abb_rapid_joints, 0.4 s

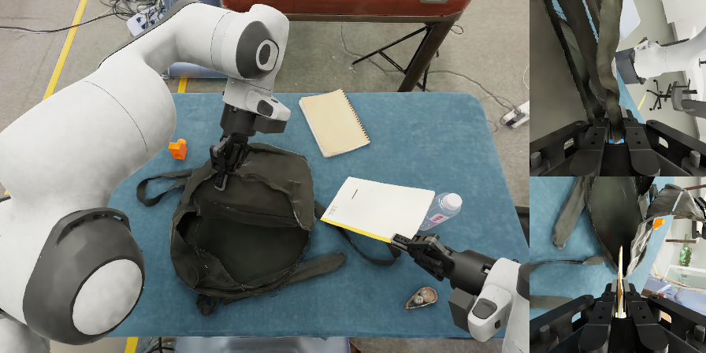R joints -4 -37 -29 -172 56 137 104, 348 -283 225, 53 60 -60, 39 45 80, 5. L joints -1 43 -30 -72 13 58 47, 474 75 240, -73 30 -62, -48 42 77, 8. Camera 216 -19 861, 39 1 -92, 1 -100 -1
T_ROB_R: MoveAbsJ [-4.1,-37.4,-28.6,-172.4,55.9,136.6,104.0], vmax, fine, tool0;
T_ROB_R: g_MoveTo 4.8;
T_ROB_L: MoveAbsJ [-0.5,43.2,-29.9,-72.1,13.3,58.5,47.0], vmax, fine, tool0;
T_ROB_L: g_MoveTo 8.2;

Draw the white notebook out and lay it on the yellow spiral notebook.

T_ROB_R: MoveAbsJ [10.2,-28.7,-26.4,-166.4,83.7,149.5,97.1], vmax, fine, tool0;
T_ROB_R: g_MoveTo 0.0;
T_ROB_L: MoveAbsJ [-3.0,48.1,-29.1,-64.0,15.0,55.5,47.4], vmax, fine, tool0;
T_ROB_L: g_MoveTo 0.2;
